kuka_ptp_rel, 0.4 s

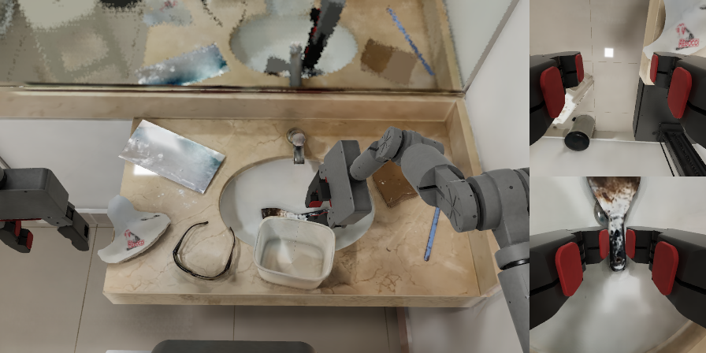R joints 3 98 83 44 29 44 -111, 558 -163 -76, 12 23 -97, 98 13 15, 35. L joints -148 -61 127 -112 -72 132 -66, 384 436 130, 0 1 -100, 0 -100 -1, 106. Camera -12 -25 1155, 48 0 -88, 1 -100 1

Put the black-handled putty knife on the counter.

R: PTP_REL {A1 -4.61, A2 0.84, A3 -1.78, A4 -7.37, A5 -0.60, A6 3.19, A7 2.38}
R: GRIP(67.2)
